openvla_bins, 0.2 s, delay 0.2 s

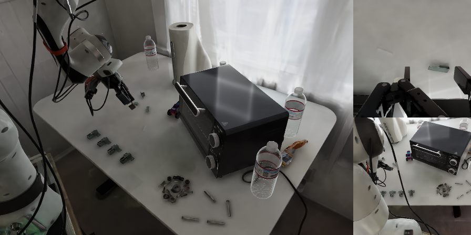R -187 -59 1027, 49 68 54, -22 -51 83, 67. Camera 647, -9 -78 -62

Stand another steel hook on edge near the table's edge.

136 130 136 134 136 126 193
